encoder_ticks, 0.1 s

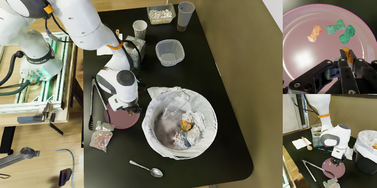R joints -27 35 -4 -132 8 167 72, 428 -267 16, 0 0 -100, 94 -35 0, 10. Camera 464 -661 994, 2 45 -89, 100 -6 0
1743,2447,2006,547,2141,3949,2872,10

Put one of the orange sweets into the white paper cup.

1747,2411,1999,529,2135,3930,2871,0
